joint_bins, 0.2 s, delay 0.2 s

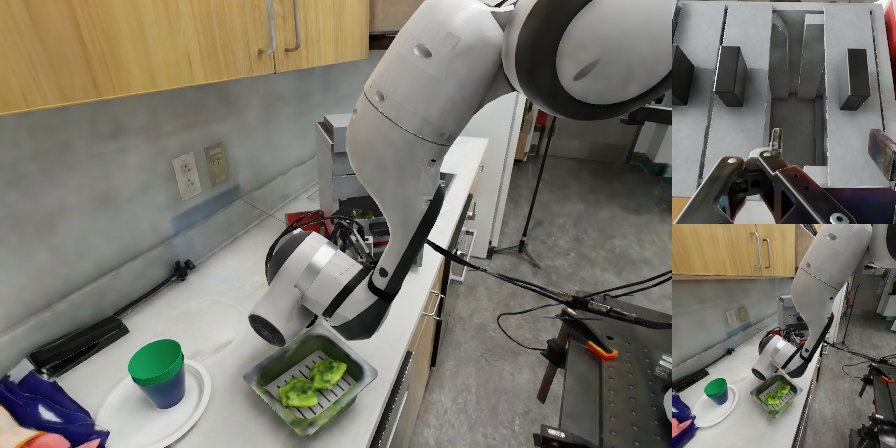R joints 24 53 -4 -98 -80 86 59, 620 -63 176, 18 -98 3, -1 -3 -100, 68. Camera 241 512 545, 53 -70 -47, -80 -59 -3

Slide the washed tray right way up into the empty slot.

131 94 127 88 105 137 130 197
